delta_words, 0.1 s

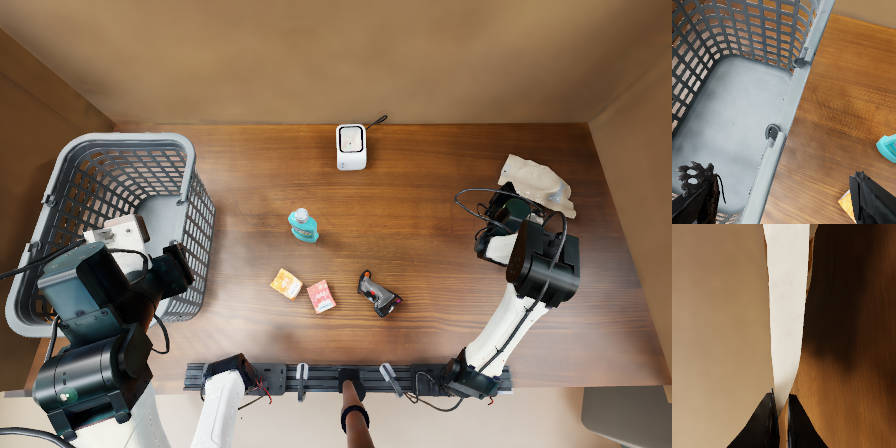R 500 838 441, 46 24 85, -11 97 -22, 5. L -299 520 144, -24 69 68, 94 0 33, 72. Camera 885, 0 93 36, 100 0 0

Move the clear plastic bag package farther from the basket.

R right 13 down 10 near 3 cw 3 close 1 L open 1
